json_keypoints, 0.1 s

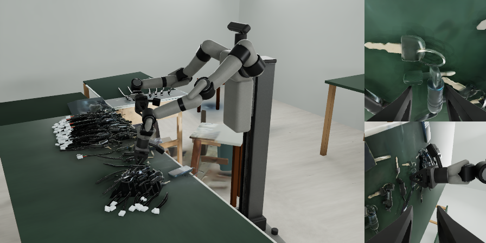R 455 -156 178, 6 91 -41, 1 42 91, 27. L 557 91 22, 23 -5 -97, 19 98 -1, 38. Camera 931 1691 829, -33 -88 -34, -94 35 0
{"right": {"points": [448.1, -264.8, 228.1, 455.0, -165.6, 157.1, 455.3, -146.1, 199.6]}, "left": {"points": [529.9, 97.1, 138.4, 562.7, 118.9, 21.5, 551.8, 62.5, 22.1]}}

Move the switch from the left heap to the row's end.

{"right": {"points": [448.1, -264.9, 228.1, 455.0, -165.6, 157.2, 455.3, -146.3, 199.5]}, "left": {"points": [530.0, 99.3, 159.8, 563.9, 123.6, 43.5, 553.1, 66.2, 43.1]}}
